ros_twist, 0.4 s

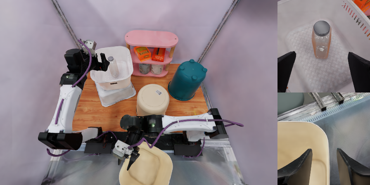R -144 83 293, -89 39 -23, 41 91 -7, 41. L 387 254 387, 92 -29 -27, -29 -96 1, 85. Camera -112 11 859, 51 2 -86, 2 -100 -2

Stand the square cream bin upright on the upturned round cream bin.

right_twist: {linear: {x: -0.001, y: -0.001, z: -0.037}, angular: {x: 0.00, y: 0.01, z: 0.01}}
right_gripper: {position: 0.035}
left_twist: {linear: {x: 0.000, y: 0.000, z: 0.000}, angular: {x: 0.00, y: 0.00, z: 0.00}}
left_gripper: {position: 0.085}
